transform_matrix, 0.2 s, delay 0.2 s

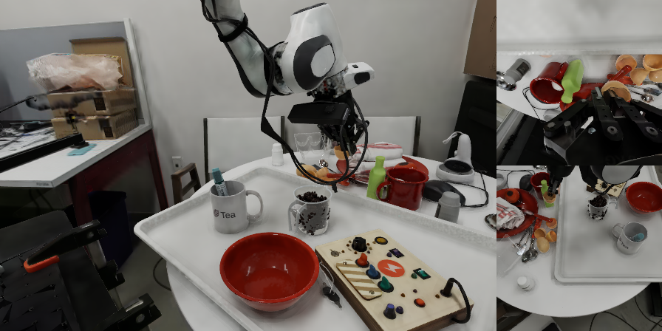R 779 -16 135, 36 -10 -93, 0 99 -11, 7. Camera 155 -369 396, 59 71 -39, 75 -66 -7
matrix: -0.934 0.000 0.356 0.779 -0.039 0.994 -0.103 -0.016 -0.354 -0.110 -0.929 0.135; gripper: 0.007

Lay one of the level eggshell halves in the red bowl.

matrix: -0.941 -0.010 0.340 0.760 -0.052 0.992 -0.116 -0.019 -0.336 -0.127 -0.933 0.148; gripper: 0.000
